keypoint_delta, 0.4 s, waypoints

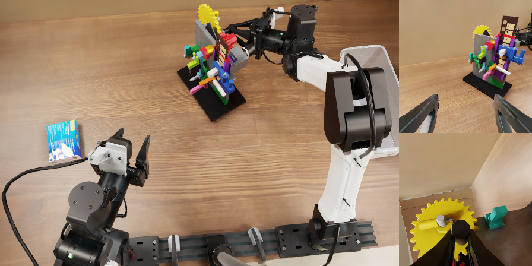R 85 716 582, -89 16 42, 8 98 -19, 15. L -143 648 248, 26 14 95, 96 0 -27, 57. Camera 891, -1 93 37, 100 1 0

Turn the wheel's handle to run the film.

R503509484495504485493494483 L500500500504500499495499501
